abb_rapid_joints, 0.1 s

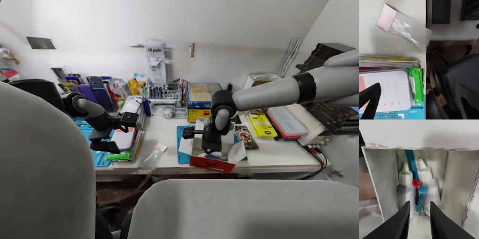R joints -80 35 -93 -117 68 65 -1, 330 -57 96, -1 0 -100, 98 -19 0, 23. L joints -71 104 -79 -134 12 13 -60, 313 272 183, -1 -24 -97, -100 0 1, 89. Torso joints 608. Base. Camera 65 62 549, 70 0 -72, 1 -100 0
T_ROB_R: MoveAbsJ [-79.6,34.9,-93.2,-117.3,67.8,64.9,-1.1], vmax, fine, tool0;
T_ROB_R: g_MoveTo 23.1;
T_ROB_L: MoveAbsJ [-70.6,103.6,-79.4,-133.7,11.9,12.8,-60.4], vmax, fine, tool0;
T_ROB_L: g_MoveTo 89.0;
Set_torso [607.9];
Set_base [0.0,0.0,0.0];

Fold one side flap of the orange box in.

T_ROB_R: MoveAbsJ [-86.6,42.8,-90.3,-124.7,65.2,65.0,-10.1], vmax, fine, tool0;
T_ROB_R: g_MoveTo 19.0;
T_ROB_L: MoveAbsJ [-70.5,103.5,-79.4,-133.7,12.0,12.8,-60.4], vmax, fine, tool0;
Set_base [0.1,0.2,0.1];
